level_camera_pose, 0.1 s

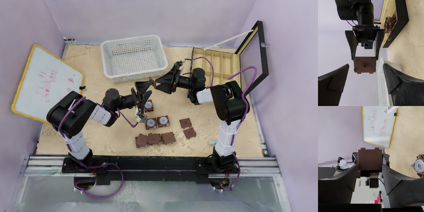R 30 797 536, -97 1 22, 2 100 4, 56. L -7 803 508, 95 0 32, 0 100 -2, 78. Camera 975, 4 89 46, 100 -4 0
R508699384403501522502600504056 L498701377595500532500600498078

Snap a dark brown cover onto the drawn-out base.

R512702384402510516514596525014 L492705376594504534505597475087
